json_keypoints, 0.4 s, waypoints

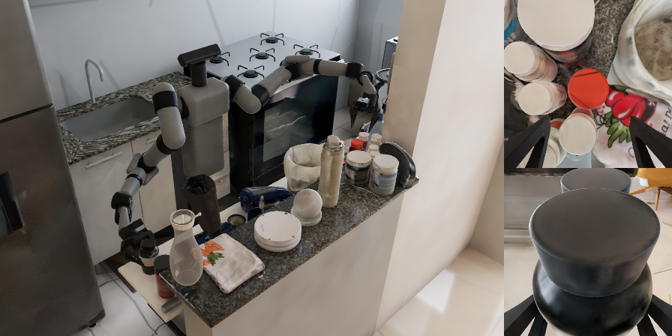R 299 -471 90, 93 8 -35, 9 -100 0, 64. L 440 439 304, 17 -47 -86, -94 -35 0, 67. Camera 1431 -1022 1284, -62 55 -56, 67 75 0
{"right": {"points": [186.5, -480.4, 131.0, 295.1, -429.0, 89.5, 302.3, -512.4, 89.6]}, "left": {"points": [418.7, 496.1, 407.6, 398.8, 424.2, 304.0, 480.4, 454.7, 303.8]}}

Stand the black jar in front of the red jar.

{"right": {"points": [194.0, -479.5, 120.5, 304.3, -447.5, 79.5, 308.3, -490.6, 79.5]}, "left": {"points": [421.9, 486.0, 392.0, 402.7, 414.1, 288.0, 485.5, 445.1, 288.8]}}
